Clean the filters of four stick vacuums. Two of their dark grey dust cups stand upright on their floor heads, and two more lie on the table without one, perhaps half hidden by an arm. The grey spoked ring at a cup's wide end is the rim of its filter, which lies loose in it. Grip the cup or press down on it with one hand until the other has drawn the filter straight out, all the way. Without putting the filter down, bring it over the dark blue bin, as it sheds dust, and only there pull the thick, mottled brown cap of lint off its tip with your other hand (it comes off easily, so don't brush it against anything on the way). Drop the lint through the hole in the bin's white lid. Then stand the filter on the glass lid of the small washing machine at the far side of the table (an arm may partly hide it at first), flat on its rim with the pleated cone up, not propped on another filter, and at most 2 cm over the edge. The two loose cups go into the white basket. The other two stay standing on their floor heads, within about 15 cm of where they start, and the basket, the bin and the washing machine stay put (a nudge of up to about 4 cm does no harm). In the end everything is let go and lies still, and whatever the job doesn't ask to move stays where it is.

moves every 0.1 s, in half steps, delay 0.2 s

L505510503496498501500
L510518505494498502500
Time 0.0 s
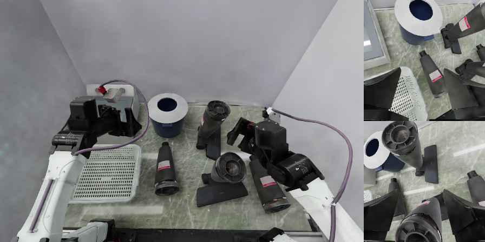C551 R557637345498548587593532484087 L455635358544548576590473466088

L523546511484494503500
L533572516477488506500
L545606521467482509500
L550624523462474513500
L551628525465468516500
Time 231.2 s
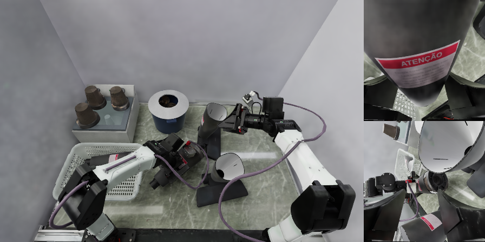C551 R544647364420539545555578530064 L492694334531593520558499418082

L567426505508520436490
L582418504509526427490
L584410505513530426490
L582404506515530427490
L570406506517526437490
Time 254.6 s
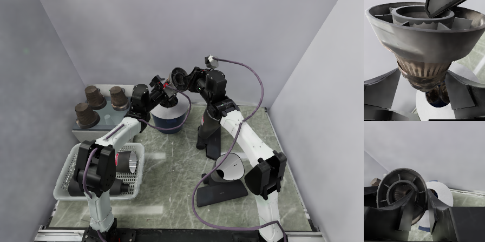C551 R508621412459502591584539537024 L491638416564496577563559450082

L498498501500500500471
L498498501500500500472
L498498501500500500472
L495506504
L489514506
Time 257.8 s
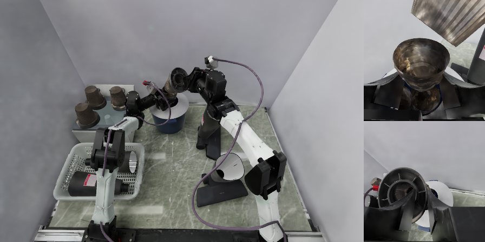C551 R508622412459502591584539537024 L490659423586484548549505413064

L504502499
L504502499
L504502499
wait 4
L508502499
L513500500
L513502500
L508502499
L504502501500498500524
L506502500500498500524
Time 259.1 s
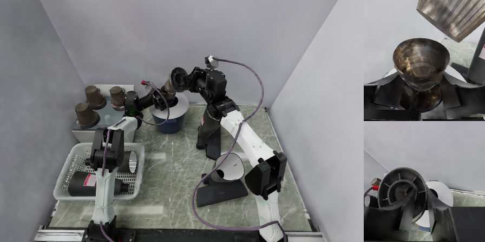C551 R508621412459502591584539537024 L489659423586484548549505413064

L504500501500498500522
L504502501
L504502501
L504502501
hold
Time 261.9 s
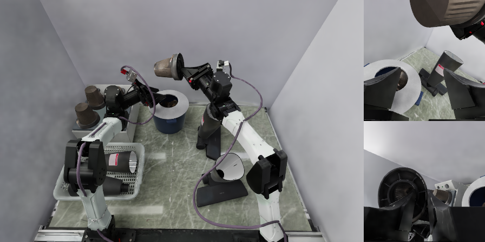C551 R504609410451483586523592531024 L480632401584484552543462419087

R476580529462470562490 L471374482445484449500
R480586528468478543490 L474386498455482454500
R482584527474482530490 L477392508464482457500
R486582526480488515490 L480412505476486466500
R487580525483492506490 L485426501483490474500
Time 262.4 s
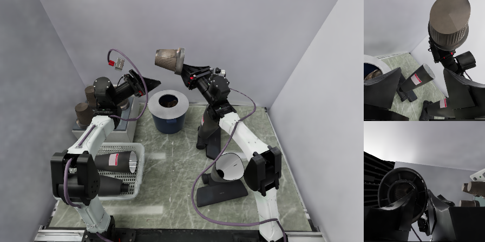C551 R502606410448473581478596518023 L476615397576482563535430438087

R486586528485494499490 L491440492492494482500
R486590528485496494490 L494446489498498488500
R487592530485496494490 L497448484502500493500
R486588528485498492490 L499448484504500494500
R491570522487498494490 L499450484507500496500
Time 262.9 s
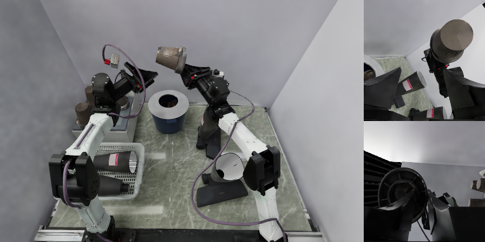C551 R501606410447471580470594515023 L475610400570482570530420449087

R498534511494500496490 L499450484507500496500
R504498499 L499454484507500496500
R506478494 L499462484508500497500
R504478494 L500478487
R502478493 L501494496
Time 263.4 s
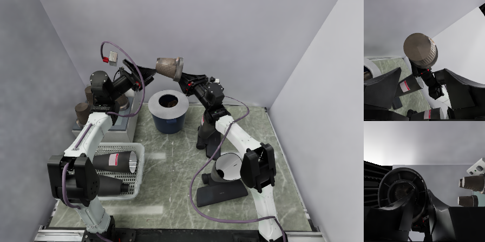C551 R499619414445478581473596508023 L474606399569480570529420448087

R502478493 L501506504
R502480493 L500510506
R502480493 L500510506
R502480493 L500510506
R502480493 L500510506
R502480493 L500510506
R502482493 L500510506
R502482493 L500510506
R502482493 L500510506
R501488496 L500510506
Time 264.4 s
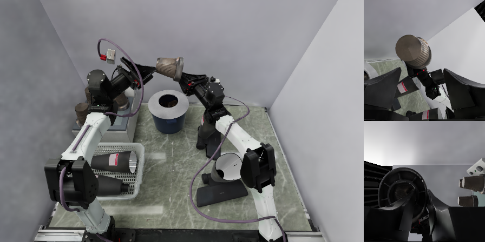C551 R500619414445478581473596508023 L474603397569478569529421446087

R499496498 L500510506
L502510506
R499506503 L501508504
R497506503 L501504502
R499504503
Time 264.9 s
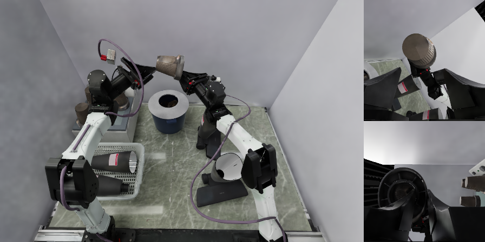C551 R500616413445477581473596509023 L474603398569478569529421446087

R499504503
R499504503
R499504503
R499504503
R499504503
R499504503 L500502506499504498500
R499504503 L501502515499506496500
R499506503 L506500530497512492500
R499508503 L507494540497518491500
R499508503 L519482542499518490500
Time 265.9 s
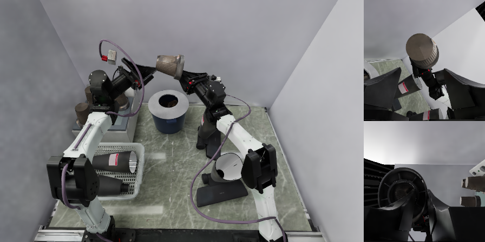C551 R500615412446477581473596510023 L474605400569478569528420447087

R499508503 L527476537501516491500
R499508503 L532472527502512493500
R499508503 L539470521501510497500
R499508503 L535476509499508498500
R499508503 L529486505497506499500
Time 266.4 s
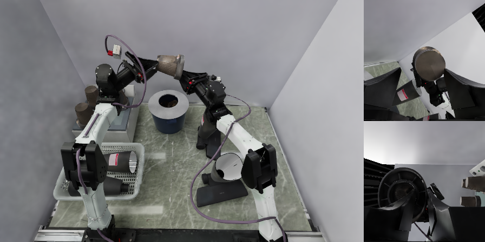C551 R500615412446476580473596510023 L477604410571475565521418446087

R499508503 L515498501494504500500
R499508503 L506502504494502500500
R499508503 L501502504
R499508503
R499508503
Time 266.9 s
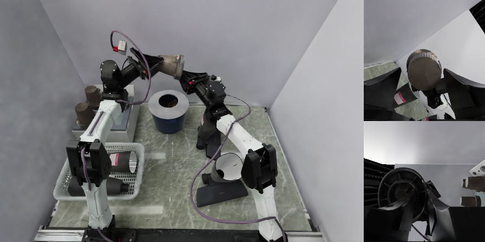C551 R500615412446476580473596510023 L481602411573474563519419444087

R499506503
R499506503 L502500499498500501460
R499506503 L502500499498500501460
R499506503 L502502499498500501460
L500502500498500501479
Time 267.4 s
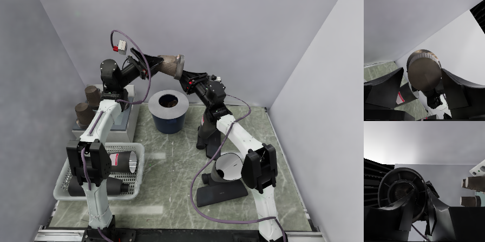C551 R500616413446477581473596510024 L482601411573475563519418445067

L500502500498500501479
L500502500498500501479
R500502500501500502540
R500500500501500502540
R500500500501500502538
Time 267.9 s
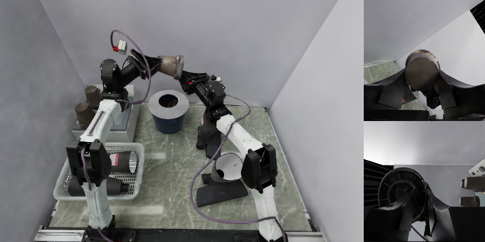C551 R500616413446477581474596509024 L482602411573475563519418446057

R500502500500500500505 L499494498
L499492498
R500504500 L499490496
R501504502 L501490497
R510508499 L488488496
R521512495 L473486496
R548520486498500501524 L444488496504496505490
R573526478497500499524 L414492495499492511490
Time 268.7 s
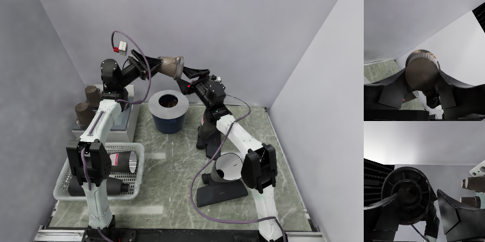C551 R500616413446476580473596510063 L482603411573477564519417448057

R581490466506502494517 L387510498493478523490
R577436453521504489500 L379528492485466537490
R549396439538506470500 L389538478483462548490
R523396431546508449500 L402538461481460557490
R505422433548512429500 L407548456481460563490
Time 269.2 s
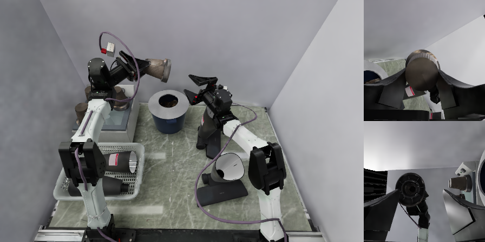C551 R511629413447485583478598504086 L466608415569488572531416456057

R495460441543516416500 L401566457476458567490
R486494448538518407500 L395580457472458568490
R478516453534518402500 L392582454471460571490
R478526455531518399500 L391574446470464573490
R485522456533520398500 L393562439470468573490
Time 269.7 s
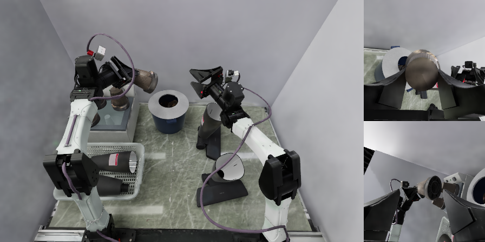C551 R513615404445481582516593533086 L451619410550519585566428477057

R493510456536518399500 L393554433471472575490
R501494453539516402500 L390556432470474573490
R506480456535514416500 L389560428466478573490
R509470459533512428500 L389558428464480574490
R514464466526510447500 L397556432466484568490
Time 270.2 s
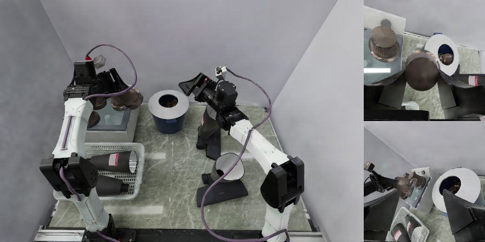C551 R508623399444498583563564544086 L435635404521551583591459502057

R516464471521508461500 L403560438468486561490
R518464477514506474500 L426564451476490546490
R516462478509504484500 L444570458479492532490
R513456477509504490500 L463556466488496521490
R511452477509502495500 L474530479501498515490
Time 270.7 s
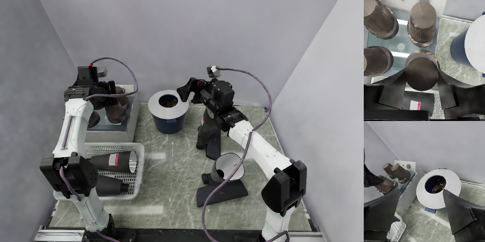C551 R508624397447504584579539548086 L421649396495569572599493514057

R509452476508502497500 L479508488510498509490
R507454477508500499500 L484514489506498506490
R502462482506500500500 L484516491504498505490
R501482491 L485516488
R499504503 L487516486
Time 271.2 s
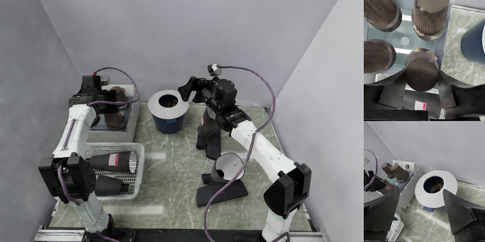C551 R509619394447503585580535548086 L419656395491570571599498515057

R498524507 L487516481495500504490
R498526507 L489514480494500502490
R496522508 L489516479492500503490
R496522508 L489516479492498503490
R498520507 L489514479492498503490
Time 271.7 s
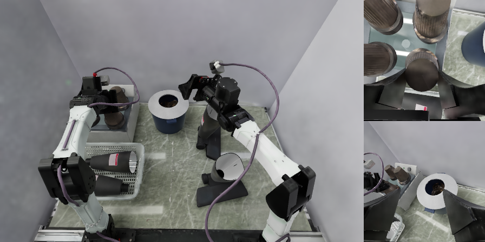C551 R509615393447501585580534549086 L419656396490568572599499515057

R498520507 L489514480492498503531
R498520507 L490514482492500501531
R498520507 L490512484494498500528
R498518507 L496498493
R498516507 L503490501
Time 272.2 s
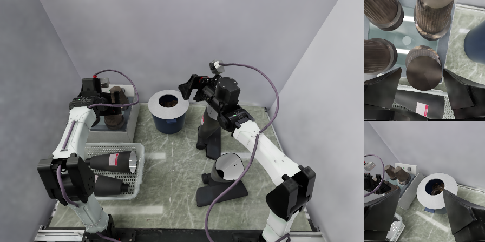C551 R509616393447501585580534549086 L418659393489571570599500515086

R499512504 L506486504
R501506502 L506484504
L506486504
L506486504
L504490505
